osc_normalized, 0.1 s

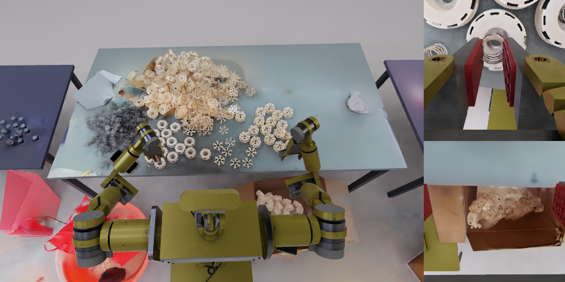R 409 -436 124, -2 -1 -100, 2 -100 1, 83. L 448 283 69, 2 0 -100, 14 -99 0, 15. Camera -118 4 1367, 46 -2 -89, -3 -100 0

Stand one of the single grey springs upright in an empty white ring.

[0.000, 0.000, 0.000, 0.000, 0.000, 0.000, -1.00, -0.010, -0.020, -0.023, -0.003, 0.002, -0.003, 0.58]
